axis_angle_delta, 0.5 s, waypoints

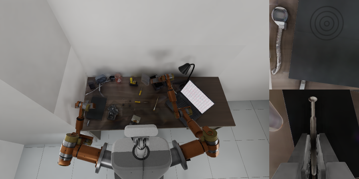R 711 -222 105, 44 7 -90, 17 -99 1, 4. L 432 452 136, 29 1 -96, -2 -100 -1, 84. Camera -98 27 1446, 47 -1 -88, -4 -100 -1

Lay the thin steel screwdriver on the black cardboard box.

right position: 0.1 -0.1 -2.6; rotation: 0.49 -0.21 -0.84 0.7; gripper: 2.1
left position: 0.1 0.1 0.2
